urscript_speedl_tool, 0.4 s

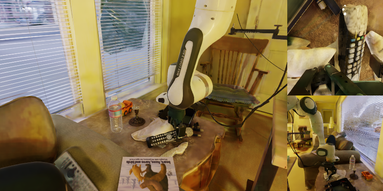R 140 510 688, 1 100 1, 26 1 -97, 63. Camera 544, -1 40 91, 100 1 0

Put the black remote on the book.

speedl(in_tool([0.000, -0.001, -0.001, 0.00, 0.00, 0.00]), a=5)
rq_move(82)
